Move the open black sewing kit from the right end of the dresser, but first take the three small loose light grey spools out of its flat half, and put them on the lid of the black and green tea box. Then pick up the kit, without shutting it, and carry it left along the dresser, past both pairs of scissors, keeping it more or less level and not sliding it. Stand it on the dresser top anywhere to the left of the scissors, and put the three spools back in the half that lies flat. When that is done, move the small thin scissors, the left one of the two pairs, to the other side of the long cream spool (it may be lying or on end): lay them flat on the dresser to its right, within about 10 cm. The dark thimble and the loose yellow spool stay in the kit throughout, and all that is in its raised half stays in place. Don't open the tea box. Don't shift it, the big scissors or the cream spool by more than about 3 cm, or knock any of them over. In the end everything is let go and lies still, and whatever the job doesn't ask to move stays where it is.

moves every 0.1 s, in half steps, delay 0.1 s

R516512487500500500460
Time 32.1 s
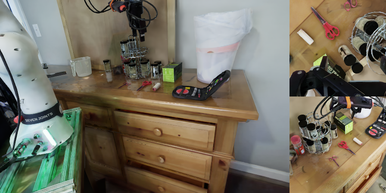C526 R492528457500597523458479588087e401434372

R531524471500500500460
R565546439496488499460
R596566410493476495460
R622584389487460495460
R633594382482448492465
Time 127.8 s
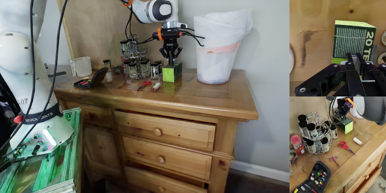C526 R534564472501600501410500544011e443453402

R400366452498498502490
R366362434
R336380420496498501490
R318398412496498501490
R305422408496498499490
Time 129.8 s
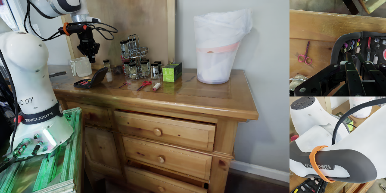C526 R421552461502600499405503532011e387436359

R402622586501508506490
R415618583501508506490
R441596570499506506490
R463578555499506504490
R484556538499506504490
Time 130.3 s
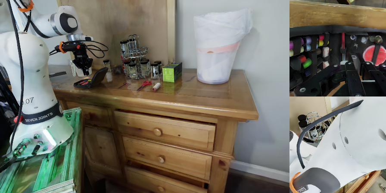C526 R406572473501600500405501532011e395435378

R496540528
R502526518
R502518512
R502510508
R503506505
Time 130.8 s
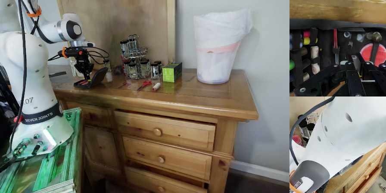C526 R404577476498600499406499533011e401436387

R503502504
R505502503
R504502501
R506502501
R504502501
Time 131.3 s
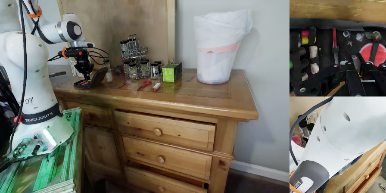C526 R404578476499600499406499534011e402436387

hold
hold
hold
hold
hold
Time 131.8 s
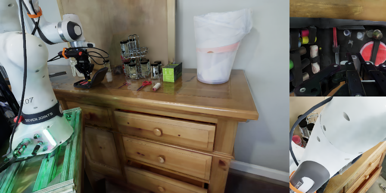C526 R405578477499600499406500535011e402436388

R501516494
R498532492
R498544492
R498552492
R497542495
R499532496
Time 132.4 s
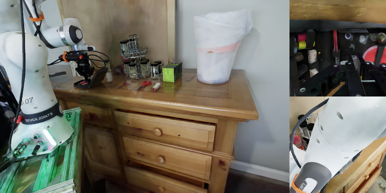C526 R405584476500600500406500535011e405437391

R500518498
R504508499
R504502499
R504502499
R504502499
R504502499
R504502499500500500514
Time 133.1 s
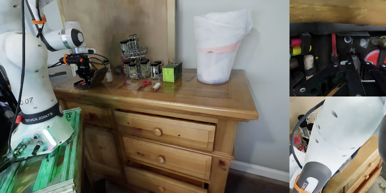C526 R404586476500600499406500535011e407438394

R504502499500500500509
R504502499500500500508
hold
hold
hold
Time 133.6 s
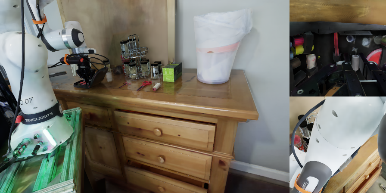C526 R405586476500600500406500535020e405437392

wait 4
R498478498
R500456498
R514410489500500500512
R528364478500498498512
R557330461499498496508
R581314448
R603322435
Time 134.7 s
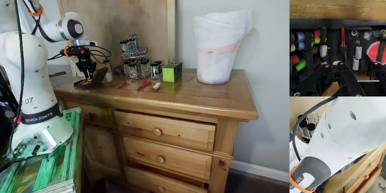C526 R412570474500600499407500536032e398435381

R611336427
R622360427
R628378428
R640398436
R649410442
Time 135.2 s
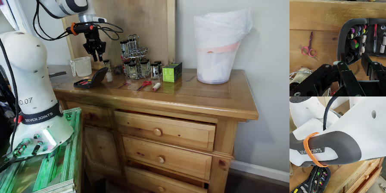C526 R437546463501600501407501536031e390435363

R661424450
R665434457
R669450468496500503500
R674464480495502505500
R679482495495502505500
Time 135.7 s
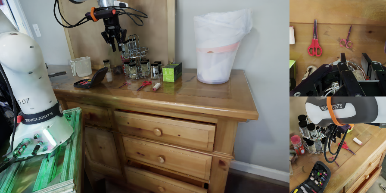C526 R469536454503600503408501538031e395435365

R681494507493502506500
R682508521493504506500
R683518535495504505500
R681530552495504507500
R679540564497504505500
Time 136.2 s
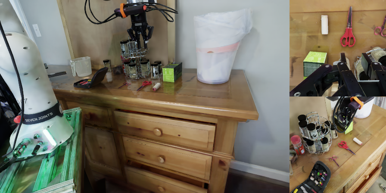C526 R502538454502600501410502543031e414436379

R673552582497504505500
R667562594499504504500
R646566600
R628566602499502504500
R596552588
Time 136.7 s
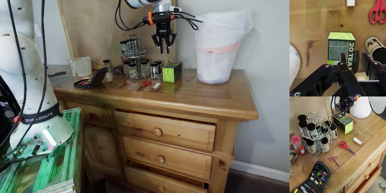C526 R530551468502600500411501546031e437447395

R569538573
R542518554
R524504544
R511494532
R503490524
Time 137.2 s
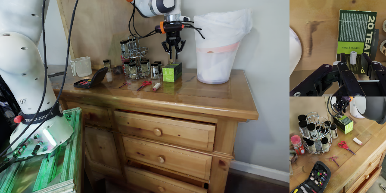C526 R540559476502600500412501547031e448458404

R497486515
R494484511
R494484509
R491482508
R491484508
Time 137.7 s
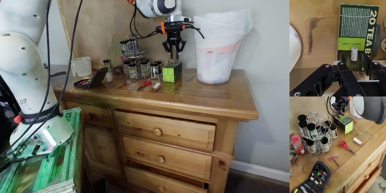C526 R540559477501600500412501547031e449459405

R493486508
R497490507
R498496502
hold
R502504498
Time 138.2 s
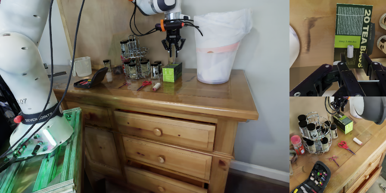C526 R539557479500600499412500547031e449459405

R502504498
hold
hold
hold
hold
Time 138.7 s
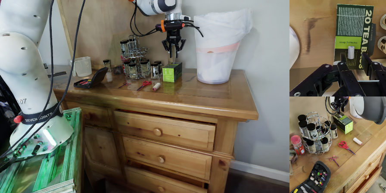C526 R539558478500600500412500547031e450460405

hold
R501524504
R502550508500496500500
R502560508
R504562509
R506544507
R507524505
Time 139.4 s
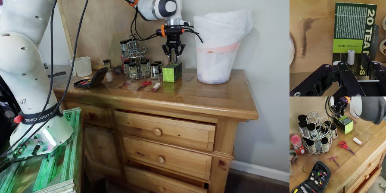C526 R539566479498600498411499546031e451462407

R507508505
R505500503
R505498503
R505498503
R502500502504498497469
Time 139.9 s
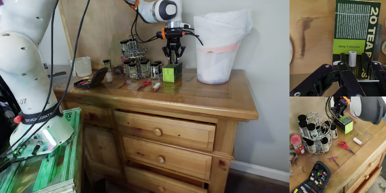C526 R539567480499600499411500546031e452463407

R500500500502498498469
R497502496500498500473
R495502495500498500483
R495502495500500500490
R495502495500500500490
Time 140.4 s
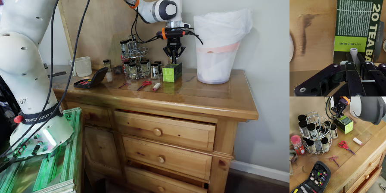C526 R540567480500600500411500545011e452463407

R495502495500500500490
R495502495
R495502495
R497502495
R497502495
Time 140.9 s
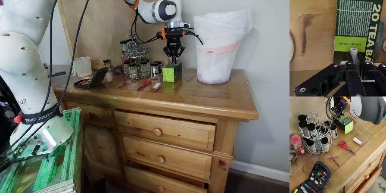C526 R540567480501600500411500545011e451462407

R497502496
R497502496
R497480495
R495456495
R473416479
R452376465
R417354446
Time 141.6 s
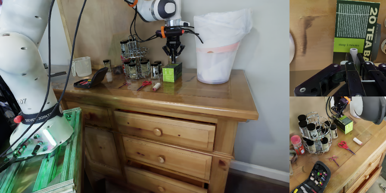C526 R538561478501600500411501545011e447458404

R387348430500498502490
R359362421500496502490
R338380420
R321402425500494502490
R312420431502494502490
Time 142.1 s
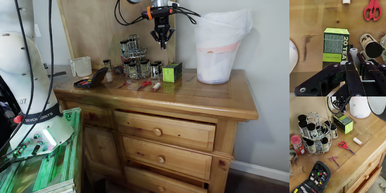C526 R518539466501600498410501543011e429443390

R304440443502494502490
R300454452504496501490
R298472465504498501490
R299484477504498501490
R304500492
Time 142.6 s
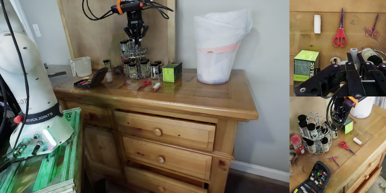C526 R483534456499600497407500537011e405435374

R309510504506498499490
R318524518507500496490
R325532531509500496490
R331542542509502496490
R337548549510502498490
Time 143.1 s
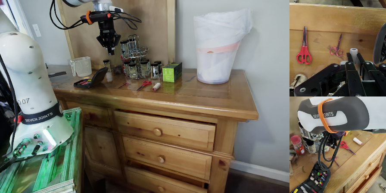C526 R448543456499600496406501534011e390435363

R340556556510504498490
R343562562510504498490
R348570567508504500490
R350580573508504500490
R364586574507504503490
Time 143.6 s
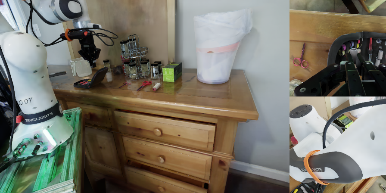C526 R420559461503600497406503533011e387436364

R376590573506506507490
R406578567504506509490
R431564561504506509490
R456544554504504507490
R472528551505504505490
